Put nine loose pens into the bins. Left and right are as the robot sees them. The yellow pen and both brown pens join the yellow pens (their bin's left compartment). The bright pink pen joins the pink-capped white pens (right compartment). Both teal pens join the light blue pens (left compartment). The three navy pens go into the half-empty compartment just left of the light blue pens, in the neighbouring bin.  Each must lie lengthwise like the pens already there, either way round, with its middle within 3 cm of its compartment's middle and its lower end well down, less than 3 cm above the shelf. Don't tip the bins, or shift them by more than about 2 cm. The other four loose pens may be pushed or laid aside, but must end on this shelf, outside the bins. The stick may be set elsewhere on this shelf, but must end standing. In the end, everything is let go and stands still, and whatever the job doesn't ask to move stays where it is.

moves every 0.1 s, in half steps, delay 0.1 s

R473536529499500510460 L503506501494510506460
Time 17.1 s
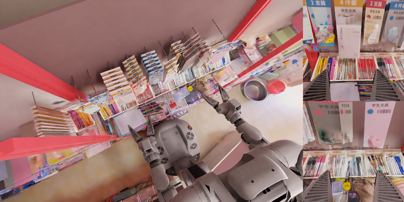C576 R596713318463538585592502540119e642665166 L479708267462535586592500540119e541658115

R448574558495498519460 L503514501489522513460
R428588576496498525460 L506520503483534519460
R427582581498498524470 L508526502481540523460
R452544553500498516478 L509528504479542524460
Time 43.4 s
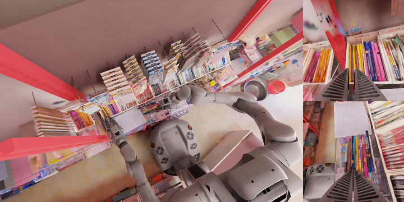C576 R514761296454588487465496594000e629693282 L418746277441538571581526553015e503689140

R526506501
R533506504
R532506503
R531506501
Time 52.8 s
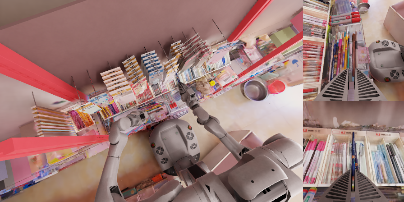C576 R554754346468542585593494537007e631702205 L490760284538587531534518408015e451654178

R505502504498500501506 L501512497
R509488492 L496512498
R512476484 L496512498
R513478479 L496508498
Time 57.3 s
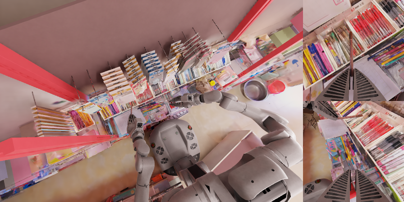C576 R534754303435576499490493599013e658694261 L458748280464566566592539511008e485680142

R462500518505466472500 L388494498536458491492
R460492523505470476500 L367500494542466489492
R467492519503478482500 L377508488540476489492
R469488518504482486500 L393508490536482491492
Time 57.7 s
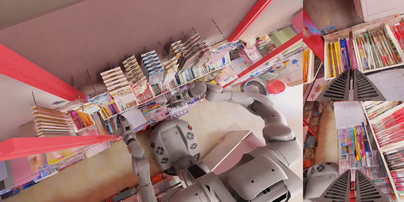C576 R529758302452587486468497595013e645690281 L434748280451550571587526541008e498687139

R480490514503490494500 L416504495528486493492
R487488514 L433500500524488493492
R497494506 L464494505514494496492
R498496504 L487494505506498499492
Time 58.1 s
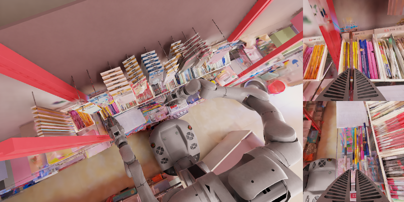C576 R526757303455588486464497593013e639688286 L420749278447542574584516551008e502689140

R498496504 L499492505
L499494505
L499494505
L499494505
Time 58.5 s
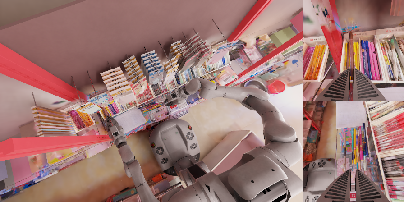C576 R526756303455588486464496593013e639688287 L420749278447541574584516551008e502689140

L499496503
hold
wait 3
R492506493 L486520508498506504492
R482512489 L475542517495512507492
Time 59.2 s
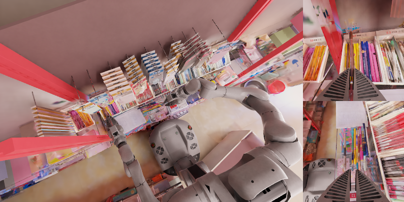C576 R526757303455588485463497593013e638688286 L419750279448541575585516550008e500690141

R476514491501502502500 L478538517497510506492
R475514493 L486520515
R482520489 L493508508
R486522492 L500504504
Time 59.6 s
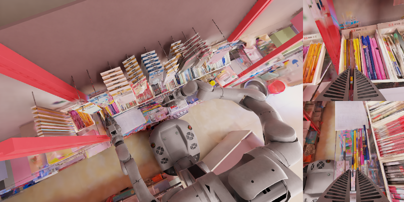C576 R521759301454588486464496593013e636690285 L416755282450540577587518547008e497690144

R493518495 L503502501498500501514
R498512497 L503502501498500501505
R501510497 L509488492
R502508499 L515478487
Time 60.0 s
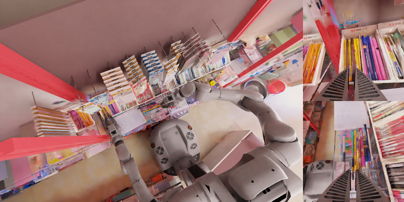C576 R520761301454588486464496593013e634690285 L417754282450540577587518546013e497690144

R502508499 L514478480
R502506499 L510490485
R502506499 L508494486
R502506499 L508492486
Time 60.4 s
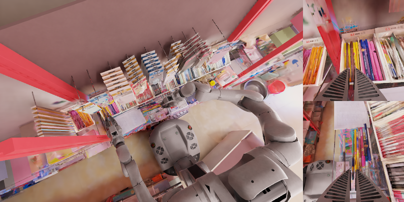C576 R520762301454588486464496593013e634691284 L418750279450540577587519546013e498688141

R501506497 L509490488
R501504497 L507494489
L506496490
L504496491
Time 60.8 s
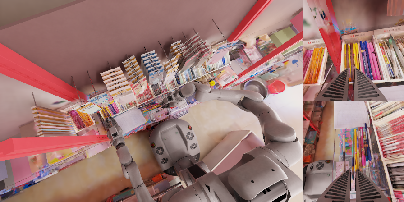C576 R520762301454588486464496593013e635691284 L420748278450540577587519546013e499687139

R502502499 L505494493
L507494492
L505498493
L501502495
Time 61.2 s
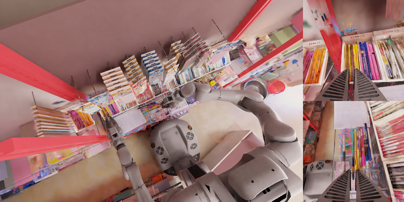C576 R520762301454588486464496593013e635691284 L421747277450540577587519546013e500686138

L500502496
L500502496
L500502496
L501502497
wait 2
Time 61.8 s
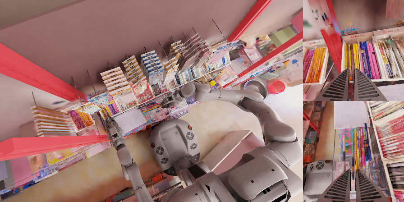C576 R520762301454588486464496593013e635691284 L420747277450541577587519546013e500686137

hold
R502502499499502498488
R502502499499502498488
R502502499500500500495
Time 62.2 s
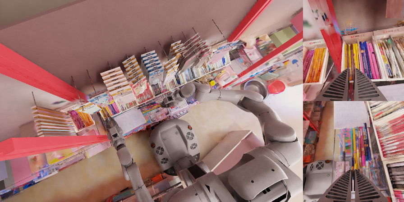C576 R520763301455588486464496593005e634691284 L420747277450541576587519546013e500686137

hold
hold
R502484496496502509496
R504468495492502518496
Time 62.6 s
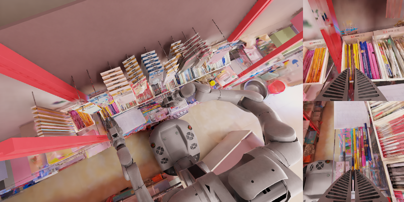C576 R520761301452587486465496593005e638691282 L420747277450541576587519546013e500686137

R523460508494516526496
R542460520497530532496
R561474513499538531496
R567486508499540526496
